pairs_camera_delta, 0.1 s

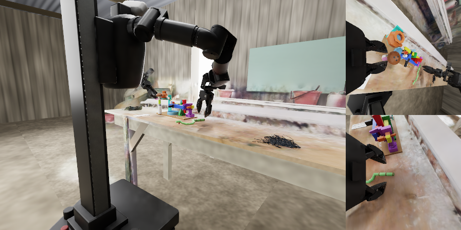R 194 -3 1162, -13 89 43, 44 44 -78, 69. L -135 -146 1437, 62 77 -17, -43 15 -89, 30. Camera 258, 0 -98 -18

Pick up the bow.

R: position x=-8 y=+4 z=-10 rotation rx=-1.1 ry=+0.1 rz=+2.3 grip=-1 | L: position x=+0 y=+0 z=+0 grip=+1
